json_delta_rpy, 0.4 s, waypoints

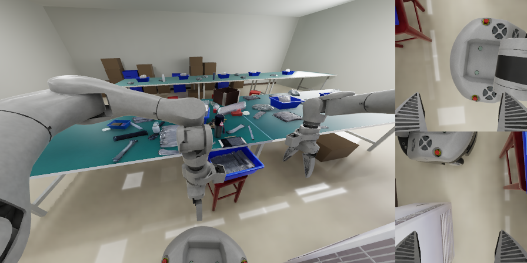R 452 -495 115, -21 -4 -98, 96 17 -21, 119. L 271 37 120, 0 0 -100, -99 -13 0, 119. Base. Camera 52 26 628, 82 2 -57, 2 -100 -1

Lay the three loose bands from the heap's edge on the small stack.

{"right": {"position": {"x": -0.2, "y": 0.2, "z": 0.0}, "rotation": {"roll": 0.1, "pitch": 0.0, "yaw": 0.0}}, "left": {"position": {"x": -0.1, "y": 0.1, "z": 0.1}}, "base": {"forward": 17.8, "left": 8.6, "turn_left": -0.1}}
